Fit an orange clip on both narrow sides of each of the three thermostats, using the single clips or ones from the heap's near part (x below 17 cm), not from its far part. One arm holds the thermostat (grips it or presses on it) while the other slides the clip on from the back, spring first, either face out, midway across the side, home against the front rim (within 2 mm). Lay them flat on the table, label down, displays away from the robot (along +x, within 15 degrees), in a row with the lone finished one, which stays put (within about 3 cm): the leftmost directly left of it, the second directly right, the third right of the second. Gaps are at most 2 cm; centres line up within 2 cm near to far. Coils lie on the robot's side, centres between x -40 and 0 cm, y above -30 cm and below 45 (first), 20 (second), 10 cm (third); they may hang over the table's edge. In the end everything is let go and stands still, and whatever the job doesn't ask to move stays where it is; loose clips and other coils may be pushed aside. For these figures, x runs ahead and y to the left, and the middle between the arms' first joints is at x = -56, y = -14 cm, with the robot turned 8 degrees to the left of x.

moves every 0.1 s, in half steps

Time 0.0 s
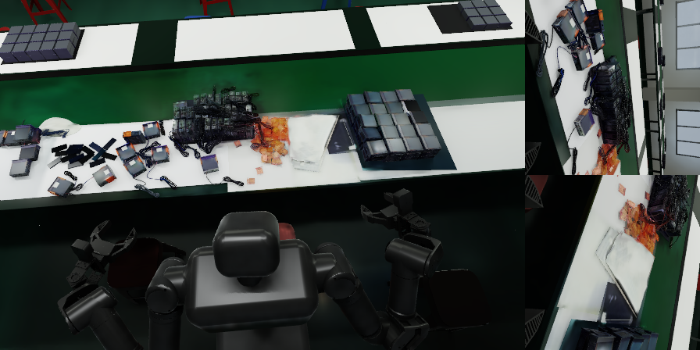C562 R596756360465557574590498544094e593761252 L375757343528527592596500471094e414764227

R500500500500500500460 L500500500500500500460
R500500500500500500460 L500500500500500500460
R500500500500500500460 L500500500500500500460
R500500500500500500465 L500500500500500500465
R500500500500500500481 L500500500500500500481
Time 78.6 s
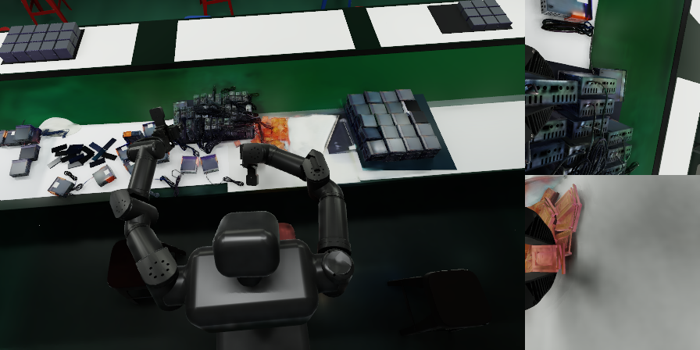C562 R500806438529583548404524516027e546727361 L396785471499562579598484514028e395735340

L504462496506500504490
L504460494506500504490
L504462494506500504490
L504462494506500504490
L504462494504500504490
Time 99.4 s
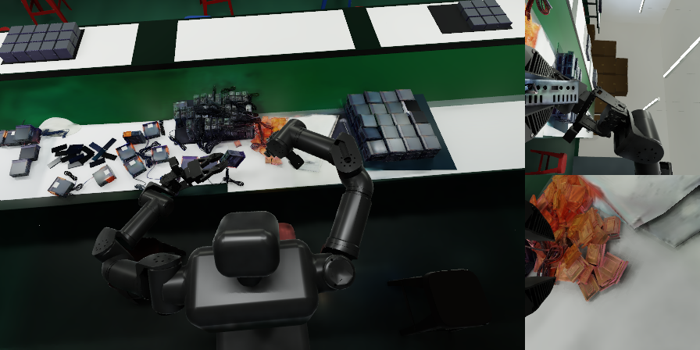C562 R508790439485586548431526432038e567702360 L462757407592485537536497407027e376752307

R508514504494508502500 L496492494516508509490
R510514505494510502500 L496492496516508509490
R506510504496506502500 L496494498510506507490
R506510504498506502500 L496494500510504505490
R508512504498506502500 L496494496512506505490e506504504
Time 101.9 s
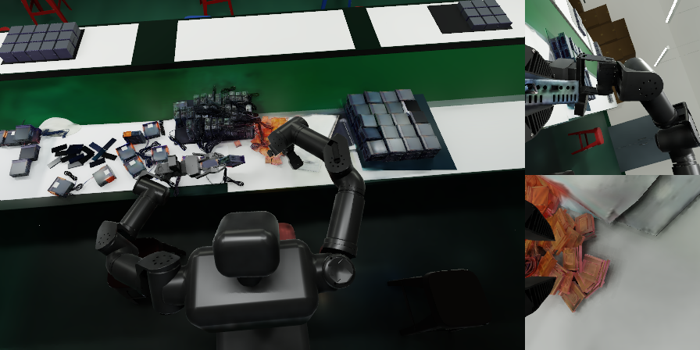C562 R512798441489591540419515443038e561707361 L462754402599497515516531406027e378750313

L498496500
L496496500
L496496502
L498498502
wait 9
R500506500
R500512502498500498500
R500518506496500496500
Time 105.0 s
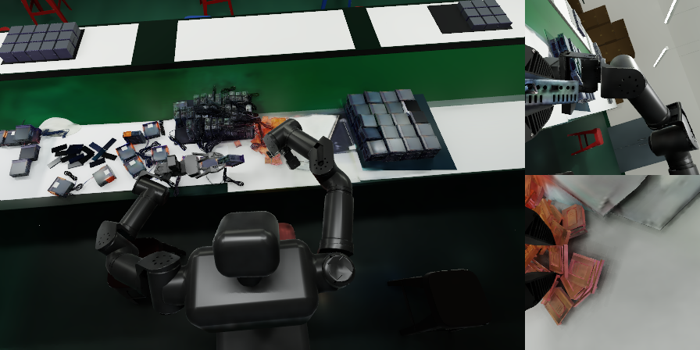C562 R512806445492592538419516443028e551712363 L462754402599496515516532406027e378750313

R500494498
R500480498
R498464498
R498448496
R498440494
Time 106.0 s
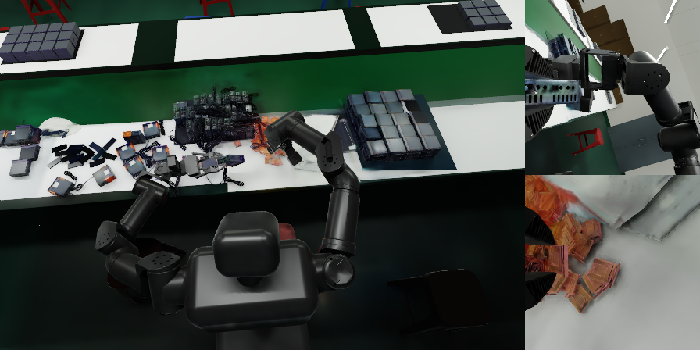C562 R512794442492592537419516443028e555704362 L462754402599496515516532406027e378750313

R498494502
R498494502
R498494502
R498496502
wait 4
R496494496500494504490
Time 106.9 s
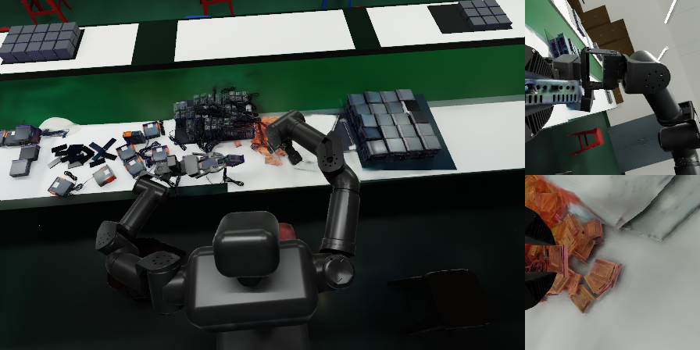C562 R512793442491592537419515443028e557704362 L462754402599496515516532406027e378750313

R492488492500490508490
R491476487499482514490
R483468481499474520490
R483462479501470520490
R479460475501468520490
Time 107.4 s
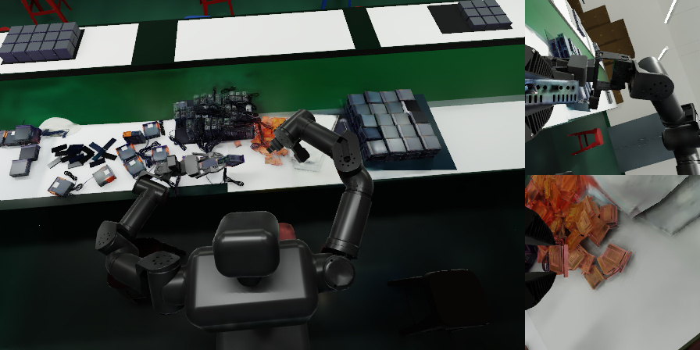C562 R508786437469590532432502427028e567700359 L462754402599496515516532406027e378750313

R476458473501468520490
R476458473503470520490
R476458471505470518490
R474456468505468518490
R468452470507466518490
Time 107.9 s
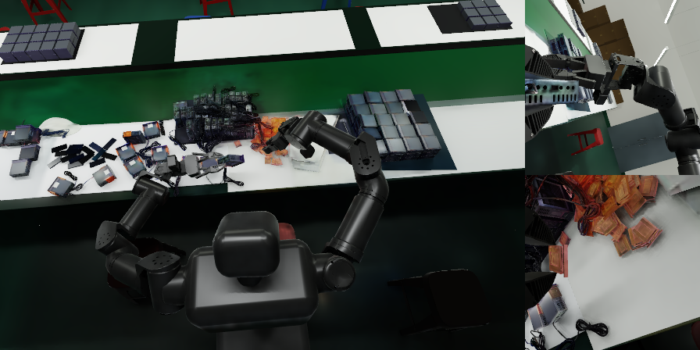C562 R501774430445581522457495410028e578696355 L462754402599496515516532406027e378750313

R468452470511468517490
R466450468511470517490
R464450466511468519490
R464450468515470519490
R466452468515472519490
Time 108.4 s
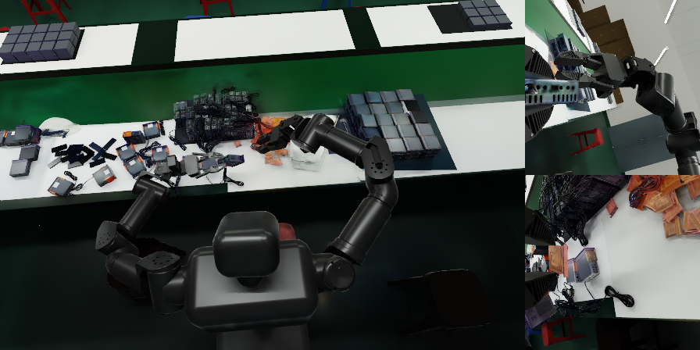C562 R492760422428568512484501401028e585696351 L462754402599496515516532406027e378750313

R462452464515470519490
R462454466517472519490
R462458466517474521490
R464460466515476523490
R472470470513480519490
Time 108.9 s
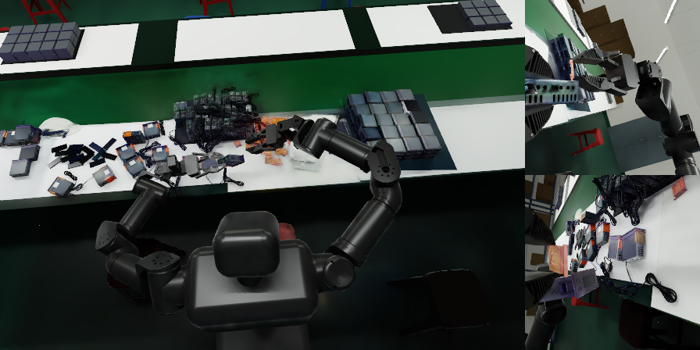C562 R483749415416554503505514401028e589699349 L462754402599496515516532406027e378750313

R475476475511482517490e502508500
R479482477509486515490
R485490483507488512490
R483490481507488514490
R485488483507488516490
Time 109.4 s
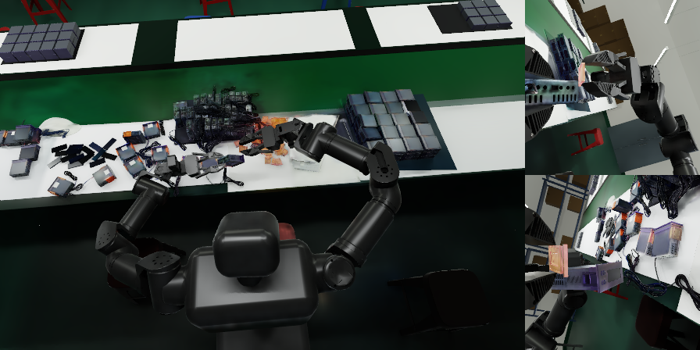C562 R477743409409541496515524404028e589702349 L462754402599496515516532406027e378750313

R487492485505488514490
R491498489503492512490
R491498487503492510490
R493498490504494508490
R494500492502494508490
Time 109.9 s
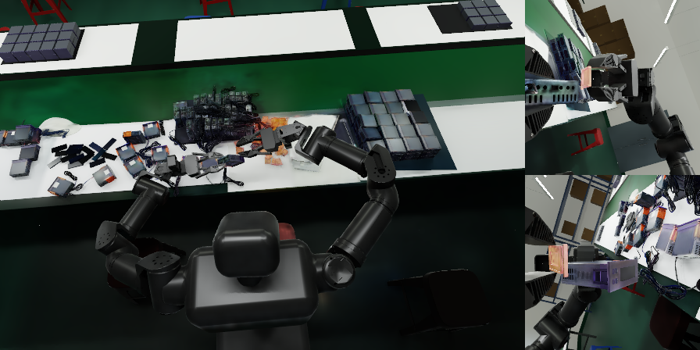C562 R475741406405531489520530407028e589707350 L462754402599496515516532406027e378750313

R495504490501492510490
R495506490501492510490
R495506490499492510490
R494502492500492508490
R496502496500496504490
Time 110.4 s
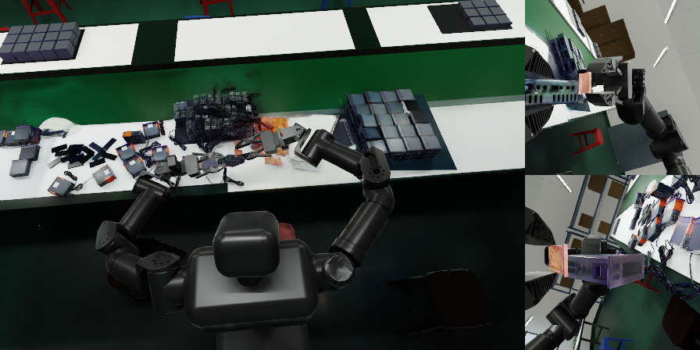C562 R474741403404523483524532408028e587711352 L462754402599496515516532406027e378750313

R498502498500498504490
R500504496500496506490
R498508494500494506490
R498506494500496506490
R498504494500496506490
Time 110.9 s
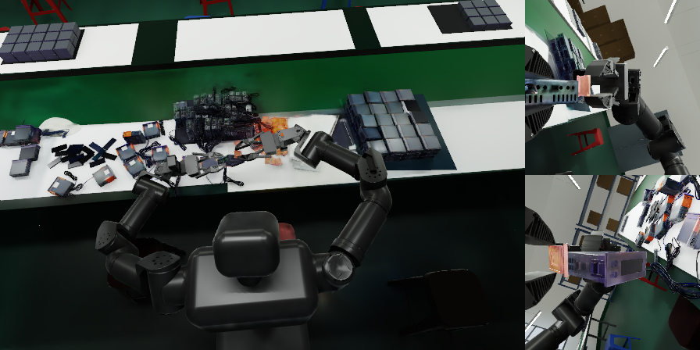C562 R473742402404519480526533409028e586714352 L462754402599496515516532406027e378750313

R500506496500496506490
R498506496500496504490
R498506496498496504490
R498504496498496506490
R500506496
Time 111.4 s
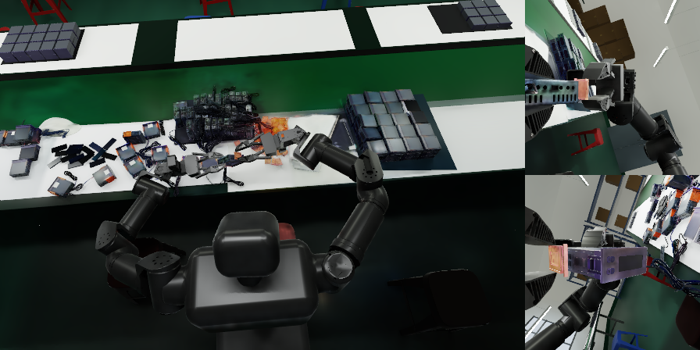C562 R473743401404515476528533410028e584717353 L462754402599496515516532406027e378750313

R500506496500496504490
R500504496500496504490
R498506498
hold
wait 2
R498504500500500502507
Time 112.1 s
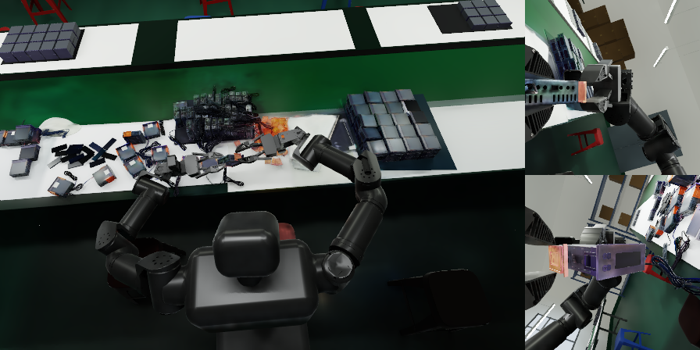C562 R473744401404513474528533410028e583719353 L462754402599496515516532406027e378750313

R498508502498500504500
R496514506498500506500
R496518508498500506500
R498518506
R500518506
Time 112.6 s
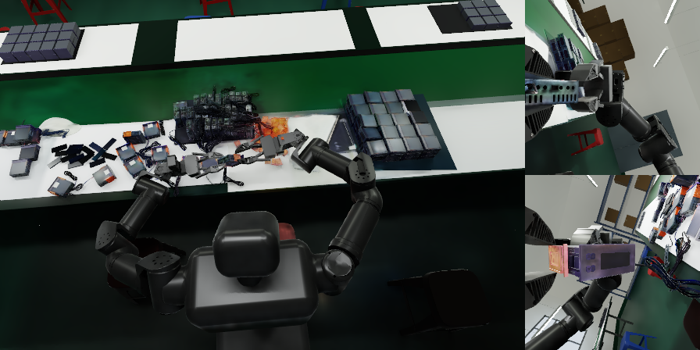C562 R473748402404509474527533410028e581723354 L462754402599496515516532406027e378750313

R504514506
R508514506
R508510504
R506510504
R506510504
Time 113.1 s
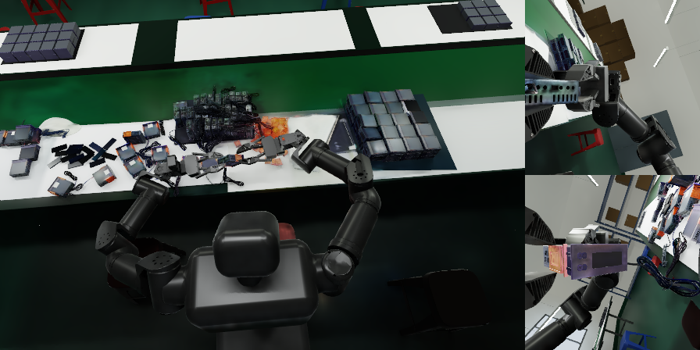C562 R474750403404509474528533410028e580725354 L462754403599496516516531406027e378750313

R510512507
R508512506
R508514508
R510514509
R508512506
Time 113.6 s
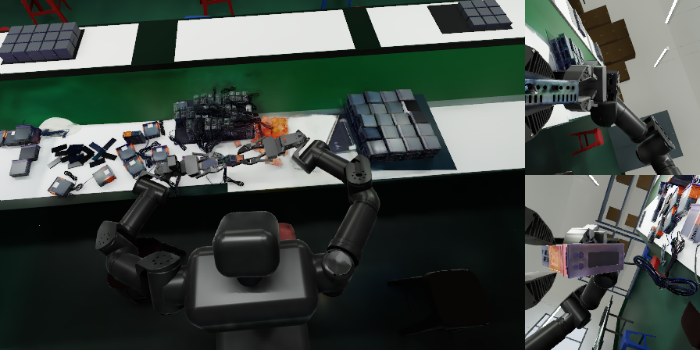C562 R475751404404508474528533410028e579726354 L462754403599496516516531406027e378750313

R506512506
R504510506
R504512506
R504512506
R506510504
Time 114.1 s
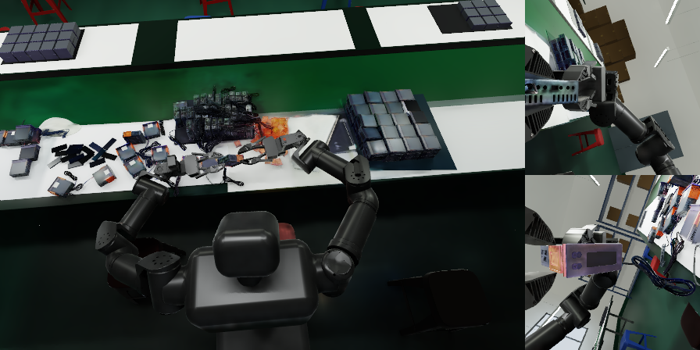C562 R475752404404508473528534410028e578726354 L462754403599496516516531406027e378750313

R510510505
R510508505
R512508505
R512508505
R510508507
R504504504
R500500502
hold
R502504502
R502504502
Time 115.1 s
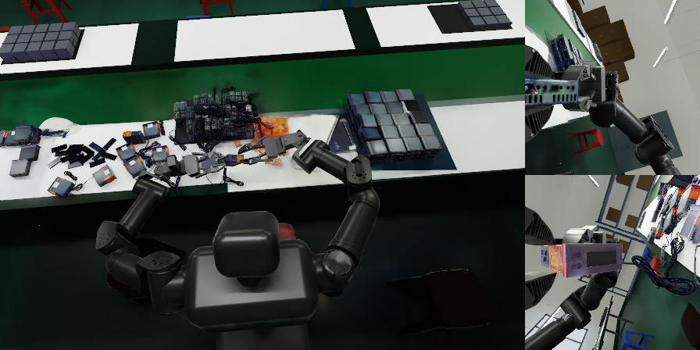C562 R475751404404508474527533410028e579726354 L462754403599496516516532406027e378750313

R502504502
R502504502
R502504502
R502504502
R502504502
R502504502
R502504502
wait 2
R502502502500500500514
R500500500500500500511
R502496500500500500507
R504490496
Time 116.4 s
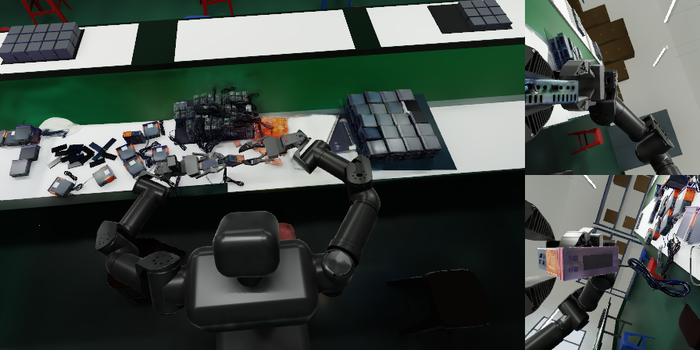C562 R476752405404509475527533409038e580725354 L462754402599496515515532406027e378750313

R510482493 L498500500
R515476491 L498502498
R517472491 L498502498502500502490
R510480493 L498504498
R512488497496504498500 L496504492504498504490
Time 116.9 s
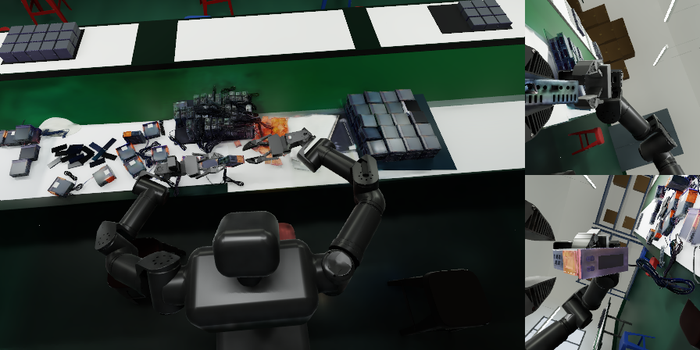C562 R480748405403510476526532409038e584723352 L462754402599497515515533407027e377750313

R518490499492508496500 L495506486506496506490
R518498501492510494500 L493510480508496508490
R510508501490512491500 L493512474509496511490
R508512500490512491500 L491512473509496511490
R508508500492510494500 L493510476507498510490
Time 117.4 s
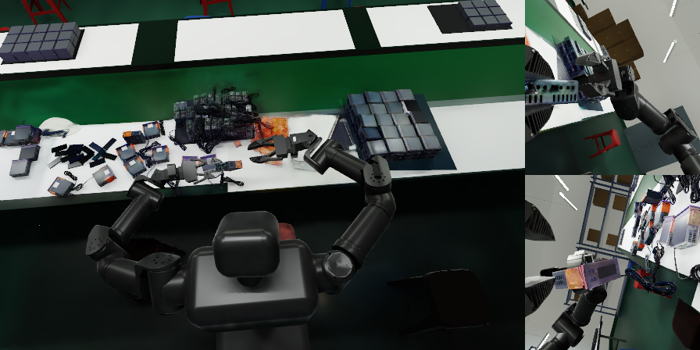C562 R485751407402516488516522404038e591719349 L460756396598504519515542410027e373747307

R508508500492508494500 L493510476507498510490
R508510500490510493500 L493510476509496511490
R508510502490512493500 L493512476509496511490
R508510502490510493500 L491510473510496509490
R508510502490510491500 L491510475509496511490
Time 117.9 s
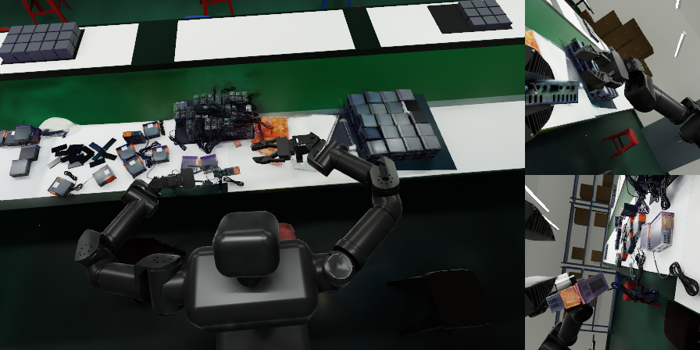C562 R488755410402522497507513401038e595716346 L458758391597511522514550415027e368743302

R510510505490512491500 L491514475509496513490
R510510505488514491500 L491512475511496513490
R504506500492510496500 L493510482508496508490
R504506498492508496500 L496516492508496508490
R508512502488512491500 L496526500509496511490
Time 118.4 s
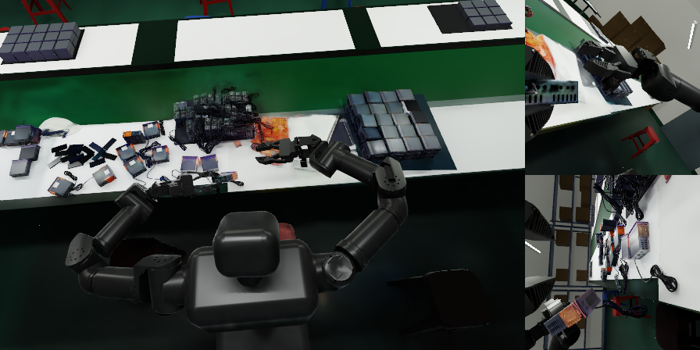C562 R491759412405530507494504400038e598713343 L457762386595518527511559420027e365738296

R510512505488514491500 L494528502511496511490
R502504500494508496500 L494520502508498508490
R502506500494506496500 L492520504506496508490
R504508502490508493500 L492526508508496508490
R506510504490510493500 L494528508508496508490
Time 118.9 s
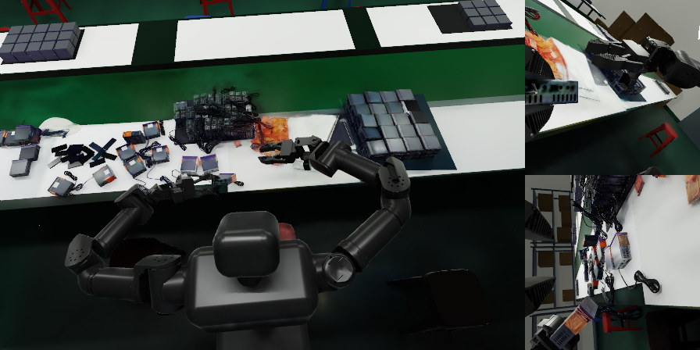C562 R495764415409539515482496402038e599711342 L456769387592525531507567426027e365738296

R506508504492510494500 L494528508508496508490
R506510502490512493500 L494530508507496510490
R504510502490512495500 L493530510507494510490
R504510500492510494500 L494528508507494510490
R506510502490510493500 L496528506508496508490
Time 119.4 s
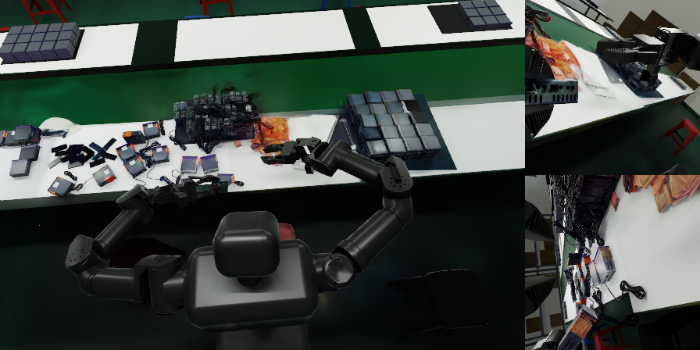C562 R498768417415547523470491405038e600709341 L455775388588530536504572431027e365738295

R506508504490510493500 L495528512508496508490
R506514506490512491500 L497528518506496508490
R504514504490512493500 L497524522506496506490
R498508500492508496500 L495516518506498504490
R500508500492506496500e492486508 L495512520
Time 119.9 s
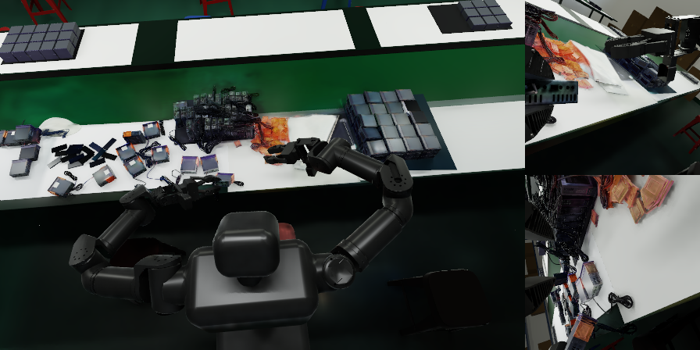C562 R502773420422556528457485411038e599707342 L454781392586533540500577436027e366741297

R500508502492508494500 L499510526502498504490
R506512506492512494500 L498512528504498504490
R504510506490510493500 L498512528504496504490
R504512506490510493500 L498514528
R502510508492510494500 L498512528502498502490
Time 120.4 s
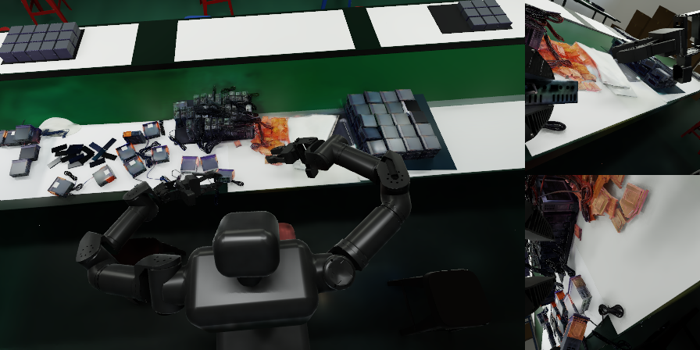C562 R505777422430564532446481418038e597704344 L455784398584534541499578437027e369744301

R504512506492510494500 L496512528504498504490
R504510508492510494500 L498512528
R504512508490512493500 L498512528502498502490
R502512508490512493500 L498512528504498504490
R502512506492510496500 L498512528
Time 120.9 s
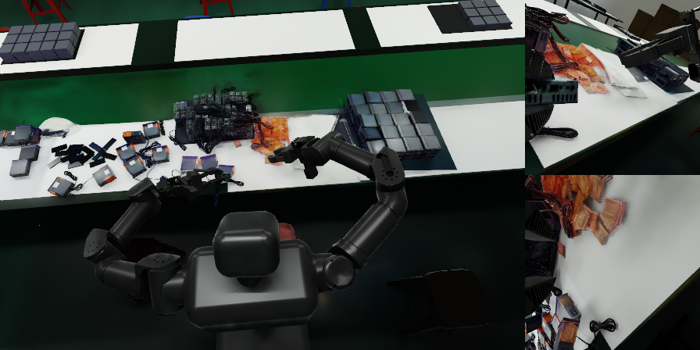C562 R508782424439571534435479427038e594703346 L455787405583536543497580440027e372747305

R504512508492510496500 L498512528502498502490
R506514506490510493500 L496514528502498504490
R504514506492510494500 L498512528504498504490
R504512508492512494500 L499510526
R504514508490512493500 L499512526502498502490
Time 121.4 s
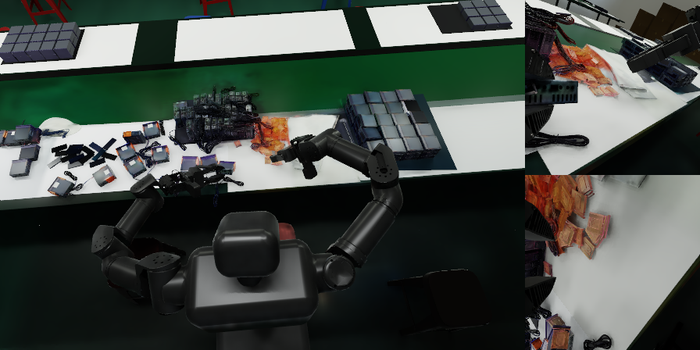C562 R511786426448578534426479437038e590703349 L455790411582537545496581442027e376750310

R502514508492510494500 L498514528
R504514508492510494500 L499516526502498502490
R504516506490510495500 L497518524
R504516506490510495500 L497518524
R504516506492512494500 L499516524
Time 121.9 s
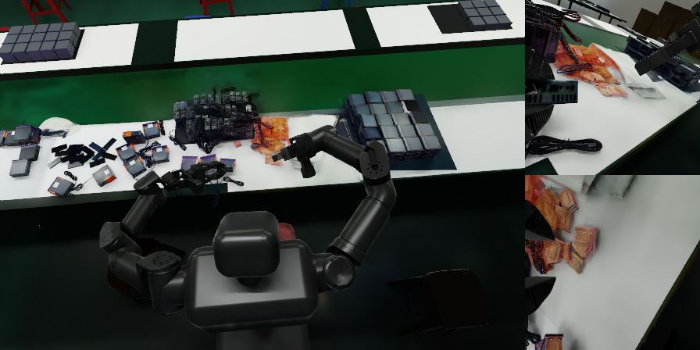C562 R514790428456584533419479446038e586703352 L456793416581537545495581442027e380752315

R502516508492512494500 L499516526
R504518508490512493500 L498512528
R506520508490512493500 L498510530
R506520508490512493500 L498508532
R502514506492510496500 L497508524
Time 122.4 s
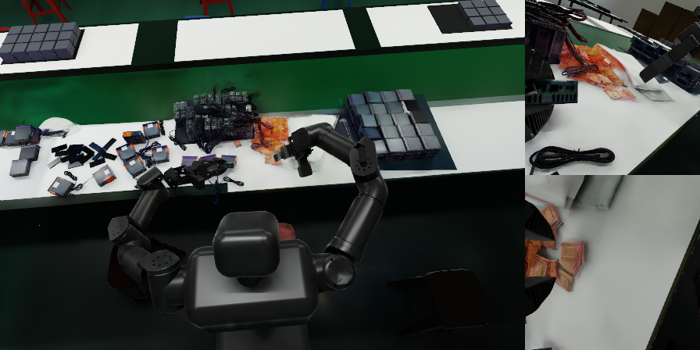C562 R518796431468590530411482459038e579704356 L456796423581537545495582442027e387753321

R500510506494508496500 L497504516
R502512506494508496500 L497504514
R498510506494506498500 L497504510
R498508504496506498500 L498504508
R494502502 L494506502498500502523
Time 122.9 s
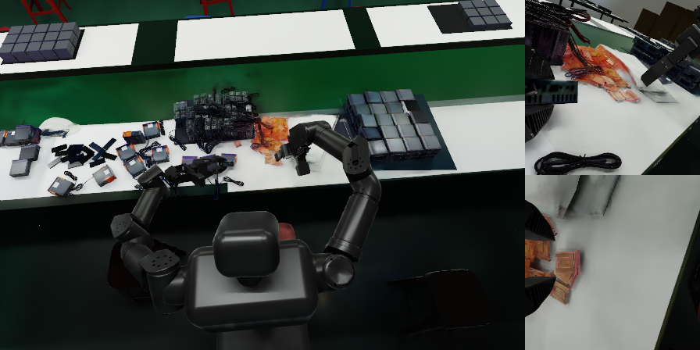C562 R520798432474592528407484465038e574705357 L456797425581537545495581442028e389753324

R490500499 L494506498496500502523
R490498499 L490510491494498502521
R490500499 L489514485492498502509
R490500499 L489516481492500502500
R490498499 L491516481492500502500
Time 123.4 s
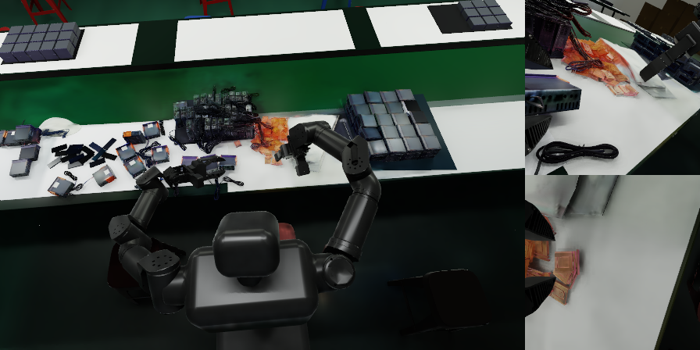C562 R519799432474592528407484466038e574705358 L455798423581540543494579438050e387753322

R492498500 L491516481494498502500
R496498500 L491514479494498502500
R496498500 L489504477494498504500
L487496477496498508500
L491486479495500510494
